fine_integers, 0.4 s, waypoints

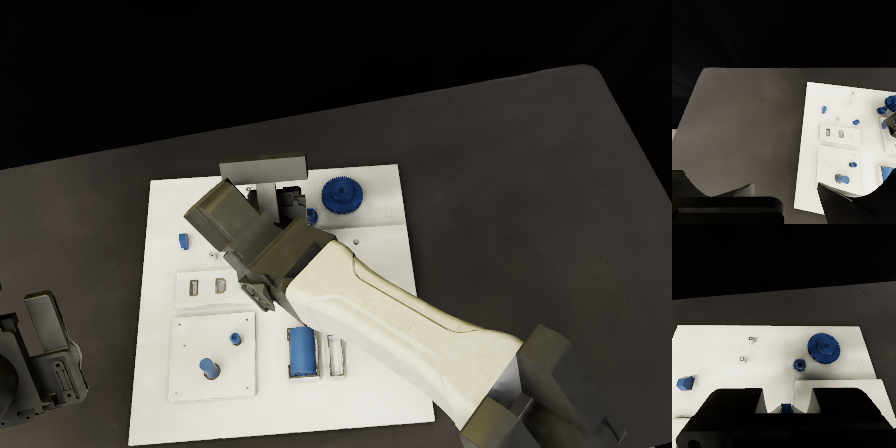R 465 -13 73, 69 -18 -70, -20 -98 6, 10. L 336 252 210, 71 1 -70, -1 -100 -2, 74. Camera 146 -1 754, 44 -11 -89, -25 -97 -1
46510,-1323,7343,27680,-2368,11542,965,33637,25209,21011,-28849,177,-12088,7400

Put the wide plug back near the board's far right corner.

48562,-6686,10302,27945,-2030,12798,0,33612,25206,20998,-28860,174,-12074,7400
